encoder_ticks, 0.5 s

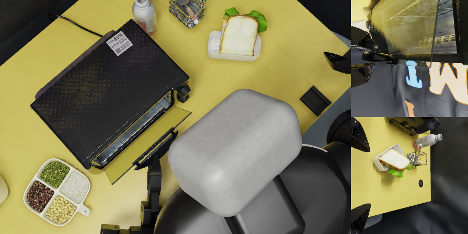R joints 32 -7 -60 -138 -2 43 78, 261 -445 230, 74 32 -58, 37 -93 -4, 92. L joints 57 18 -14 -112 76 -5 -52, 193 93 170, 86 -48 19, -26 -7 96, 20. Camera 92 85 1173, 17 -8 -98, -44 -90 0
2414,1965,1362,477,2020,2542,2940,92,2693,2255,1892,770,2915,1986,1461,20

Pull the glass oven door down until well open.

2414,1965,1362,477,2020,2542,2940,92,2689,2263,1878,786,2918,1973,1453,34
